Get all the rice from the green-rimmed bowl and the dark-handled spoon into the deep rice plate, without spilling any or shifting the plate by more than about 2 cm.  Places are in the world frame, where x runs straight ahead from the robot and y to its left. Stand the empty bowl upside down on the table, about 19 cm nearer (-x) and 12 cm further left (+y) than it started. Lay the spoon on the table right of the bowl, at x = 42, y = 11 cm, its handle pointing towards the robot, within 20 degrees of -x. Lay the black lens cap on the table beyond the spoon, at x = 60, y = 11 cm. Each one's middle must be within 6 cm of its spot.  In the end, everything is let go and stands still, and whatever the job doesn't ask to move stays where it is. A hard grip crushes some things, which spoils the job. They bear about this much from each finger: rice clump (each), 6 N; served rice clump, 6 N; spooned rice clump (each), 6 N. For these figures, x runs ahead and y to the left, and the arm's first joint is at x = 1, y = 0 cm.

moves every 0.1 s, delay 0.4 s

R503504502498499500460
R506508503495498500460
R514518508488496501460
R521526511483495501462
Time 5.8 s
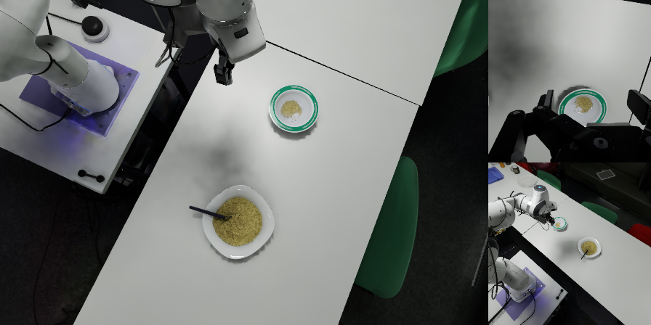C581 R496640328503600505531494595088e383532342

R527533516479493501472
R532536518478493501482
R528527513484495501493
R530527512484495501500
R532527510482494501500
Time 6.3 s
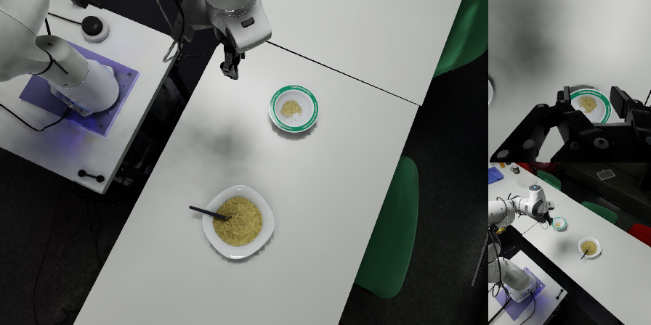C581 R498643330502600496528503596053e386532342

R528521508486496501500
R528525513484496501500
R529527512482495502500
R525520509484496502500
R527524512483496502500
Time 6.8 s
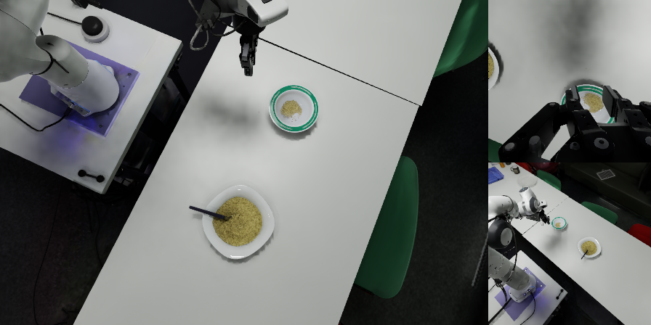C581 R507656336503595469518530594035e402535341

R530526512481495502500
R526521509484496501500
R529525512483496501500
R531527511480495501500
R527521507483496500500
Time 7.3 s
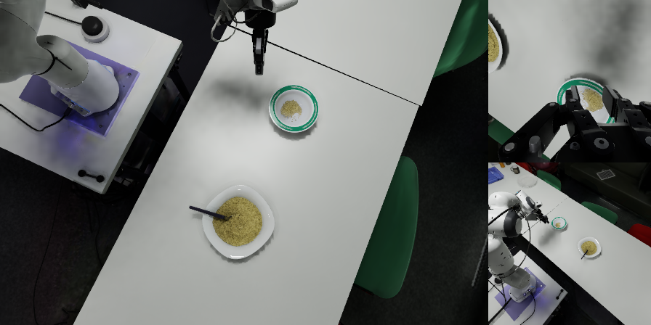C581 R513665340504588453511547588035e416540340

R529525510482496500500
R532527510480495501500
R528521507483496500500
R528523510482496500500
R528522509482496500500
